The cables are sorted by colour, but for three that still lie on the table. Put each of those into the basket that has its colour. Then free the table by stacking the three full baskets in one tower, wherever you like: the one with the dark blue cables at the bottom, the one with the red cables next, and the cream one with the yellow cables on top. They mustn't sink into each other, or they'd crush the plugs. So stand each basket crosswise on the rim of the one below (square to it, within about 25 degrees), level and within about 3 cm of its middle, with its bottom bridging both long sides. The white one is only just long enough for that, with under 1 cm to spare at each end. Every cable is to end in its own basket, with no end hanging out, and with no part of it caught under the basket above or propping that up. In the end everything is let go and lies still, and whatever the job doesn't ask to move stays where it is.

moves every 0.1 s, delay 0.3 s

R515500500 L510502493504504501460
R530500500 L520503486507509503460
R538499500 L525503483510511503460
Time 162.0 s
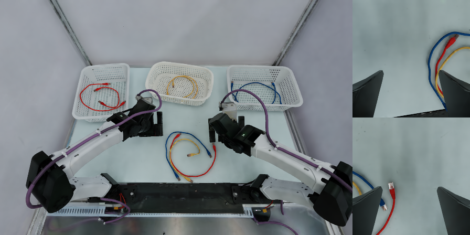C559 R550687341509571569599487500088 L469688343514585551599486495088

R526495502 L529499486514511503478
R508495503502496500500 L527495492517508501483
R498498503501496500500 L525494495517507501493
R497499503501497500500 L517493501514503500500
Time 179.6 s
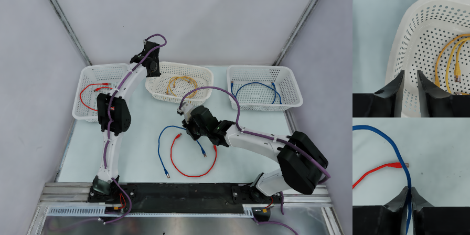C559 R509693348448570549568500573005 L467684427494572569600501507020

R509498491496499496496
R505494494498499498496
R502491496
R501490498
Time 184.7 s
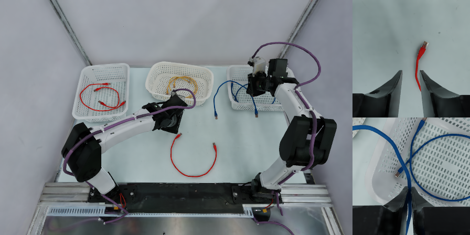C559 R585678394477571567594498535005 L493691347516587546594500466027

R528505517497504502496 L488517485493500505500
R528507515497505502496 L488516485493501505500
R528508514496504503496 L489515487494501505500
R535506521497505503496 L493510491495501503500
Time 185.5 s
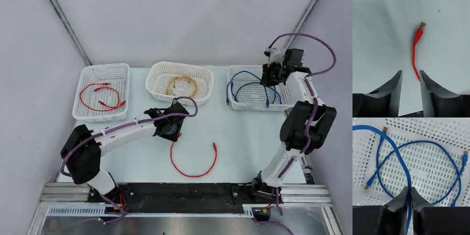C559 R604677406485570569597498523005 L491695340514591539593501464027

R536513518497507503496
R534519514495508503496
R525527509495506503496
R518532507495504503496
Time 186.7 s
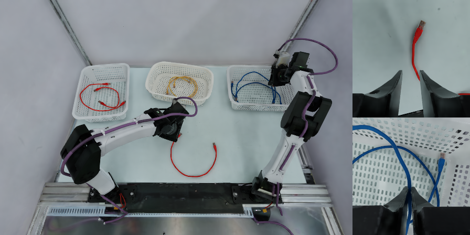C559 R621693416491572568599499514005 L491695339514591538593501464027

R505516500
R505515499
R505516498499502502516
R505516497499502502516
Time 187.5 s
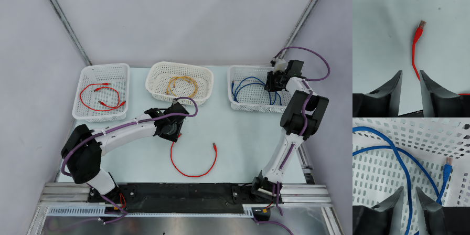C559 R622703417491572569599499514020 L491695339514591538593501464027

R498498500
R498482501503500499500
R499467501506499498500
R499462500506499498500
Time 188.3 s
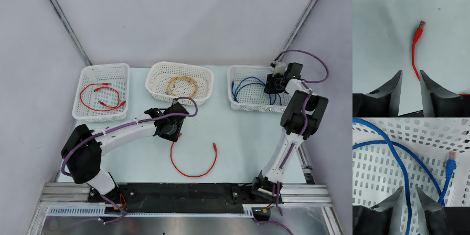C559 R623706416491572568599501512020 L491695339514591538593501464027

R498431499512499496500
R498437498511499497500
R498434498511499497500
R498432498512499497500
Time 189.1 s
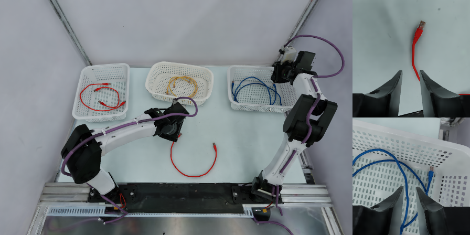C559 R623681417495560580599493512020 L492695339514591538593501464027

R500447499509499497500
R500447499509499496500
R499448498509499497500
R499452496508499497500
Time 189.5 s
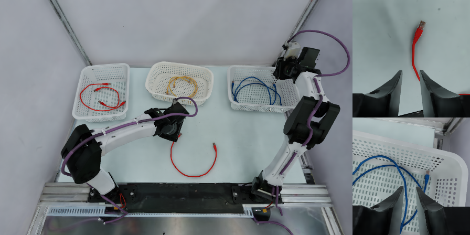C559 R623674418496556583599491511020 L491695339514591538593501464027

R499454496508499497500
R499455496508499497500
R499454496508500497500
R499455497508500497500
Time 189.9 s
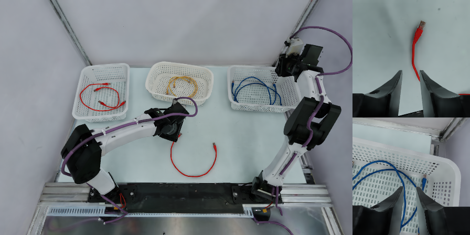C559 R623669418496553584599490511020 L491695339514591538593501464027

R499457497507500497500
R499460497507499497500
R499462496506500497500
R499464496506499498500
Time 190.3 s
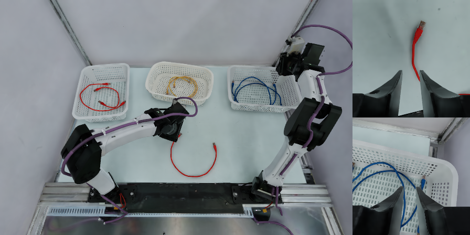C559 R623666418497552585599489511020 L491695339514591538593501464027

R499464496506499498500
R499467497506499498500
R499476497504500498500
R499491498
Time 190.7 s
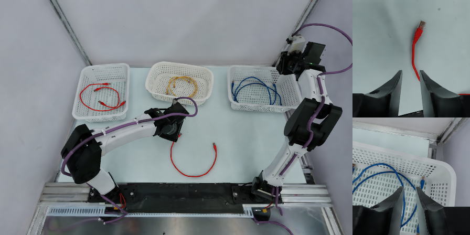C559 R623664418497551586599488511020 L491695339514591538593501464027

R499506500
R500514501497500501500
R500513501497500501500
R500512502
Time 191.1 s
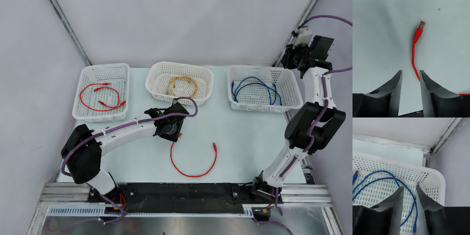C559 R623653418498545589598485510020 L491695339514591538593501464027

R500512502
R501511502
R501511502
R501510502
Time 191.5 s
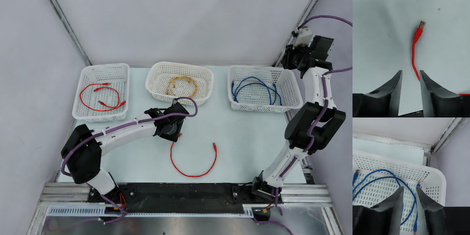C559 R623654417498545589598486510020 L491695339514591538593501464027

R500507501
R500504501
hold
hold
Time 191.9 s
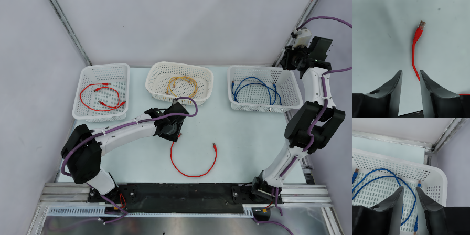C559 R623656418497547588599486510020 L491695339514591538593501464027

hold
L502515502
L505529505
L506539506
L505545507
L507543509
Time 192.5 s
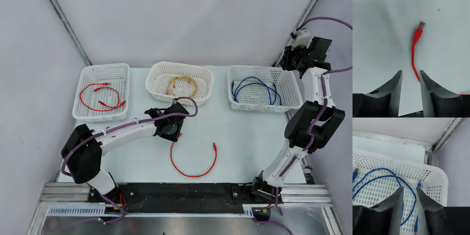C559 R623656418497547588599486510020 L492696340514591539593501464027

L507528509502499497500
L507514507503500497500
L506502505503500497500
L502502502
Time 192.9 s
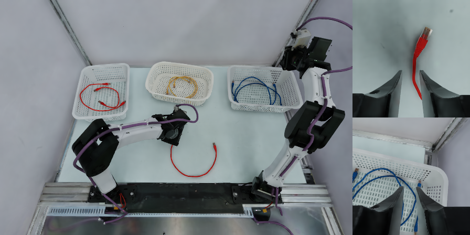C559 R623656418497547588599486510020 L492711341511592536593503465027

L500503500
L499503498
L499503498
L499502498499500501473
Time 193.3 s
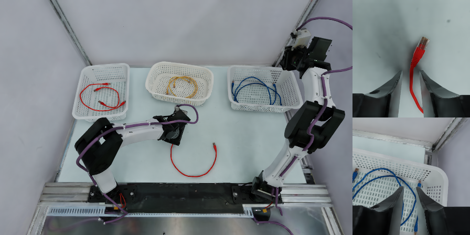C559 R623656418497547588599487510020 L494712343514591539594501465027

L499502498499500501473
L499502498499500501484
L498502498
L498502498
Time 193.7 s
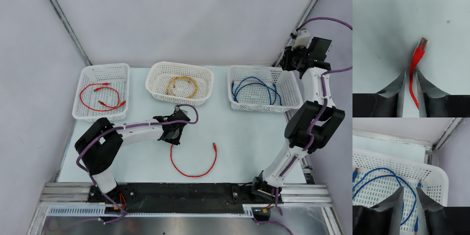C559 R623657418497547588599487510020 L494712343514591539594501465010

L498502497
L498487497
L498473497
L498453498
L502434500
L505418503503500496497
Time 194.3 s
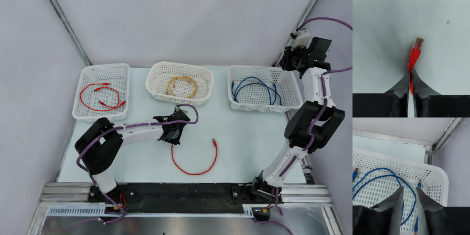C559 R623657418497547588599487510020 L494712342513591539594501465004

L505411503504500495497
L501433500503500496497
L498458497
L496479495
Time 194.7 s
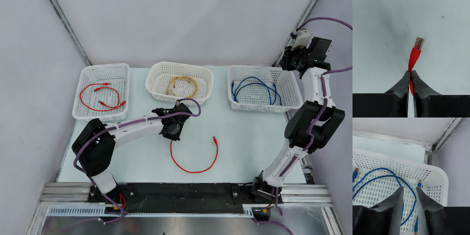C559 R623656418497547588599487510020 L494699343511592537594503465004

L498484497
L502483500502500497497
L504482502503500496497
L506482503503500496497
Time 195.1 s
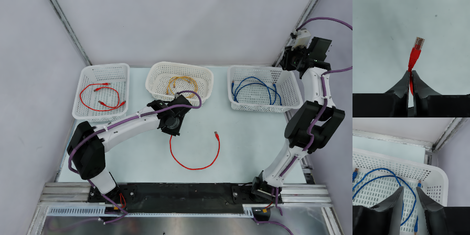C559 R623656418497547588599486510020 L493690342511592537594503465004

L506483504503500495497
L504488503502500496497
L502495501
hold
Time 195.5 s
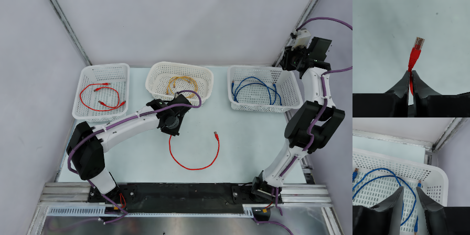C559 R623656418497547588599486510020 L493687342511592537594503465004

L501503500
L501503500
L501503499
L501503499
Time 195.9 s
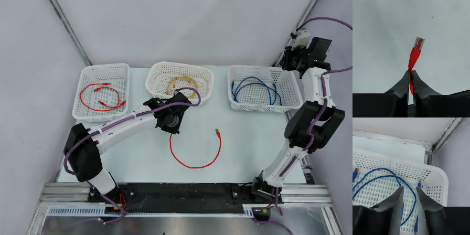C559 R623656418497547588599486510020 L493685343513591539594501465004

L501503500
L501503500
L501503500
L501502500
L501502500
L500502500
R496504492498495496538 L487501507500492501497
R493509484496489492538 L473500514500485501497
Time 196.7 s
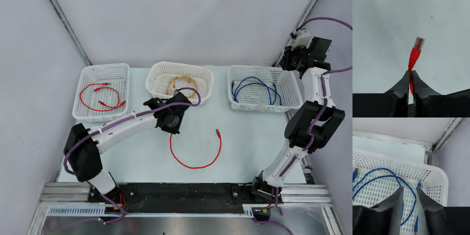C559 R623656418497547588599486510020 L494685342514591539594501465004

R492508483496488491526 L471500514500484501497
R489502479496485489500 L463499515500481501497
R487495475496482488500 L458498512500479502497
R487491475497484489500 L462497508501482502497
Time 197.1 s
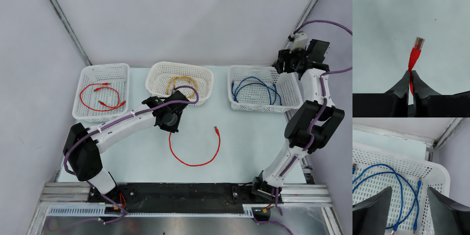C559 R623661416496550586598484514057 L491685345512591539596500471004

R486491473497483489500 L456496509501480503497
R486495471496482489500 L455497509501480503497
R487496473496483491500 L457498508500481504497
R486499472495482490500 L453499510500480504497
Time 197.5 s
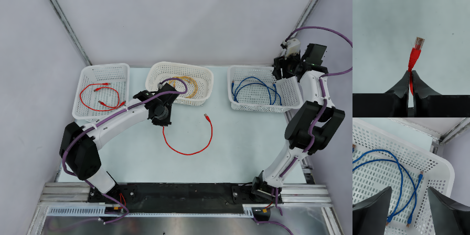C559 R620665412491556583593475527058 L482684351506591540599498488004

R486500470494482490500 L452499509499479504497
R487500471495483491500 L457498507500481503497
R485499470494482490500 L455496509500480503497
R484500469494481490500 L455495510500479503497
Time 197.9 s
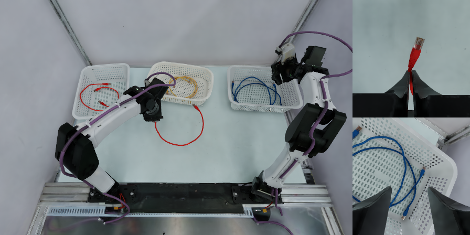C559 R618667407485561578585468541058 L472683356499591541600498506004

R485499472495483491500 L461494508501482503497
R483501470494482491500 L459493511501480504497
R482502469494481490500 L459492513501479503497
R483501472494483492500 L465492512501481503497
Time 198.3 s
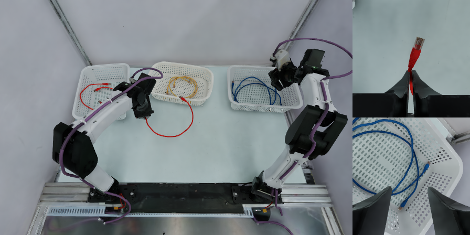C559 R616670401481568571573462556058 L458684361490592538596499528004

R483502470494482491500 L460495513500479504497
R482503469493481490500 L459499512499478504497
R483502471494483492500 L466499509499482504497
R482503469493482490500 L461499511499479504497
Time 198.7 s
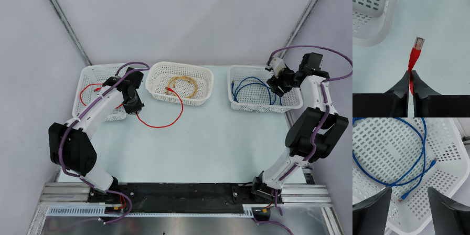C559 R614673395479573565561458567058 L448681366483591537589498545004

R484504467492482489500 L460497512499478504497
R486503471493485490500 L468498509499482504497
R485504469492484489500 L462498510498479504497
R486506467492482488500 L461499508498478504497
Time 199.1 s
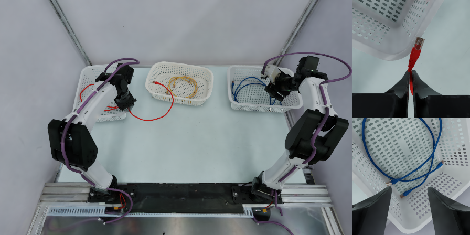C559 R611676390476578558548457577058 L439681370478592533581498559004

R488504470492485491500 L469498507498482503497
R487505468492484490500 L464499507498479504497
R487506467491482488500 L462499506497477504497
R488505470492486491500 L457498511498474504497
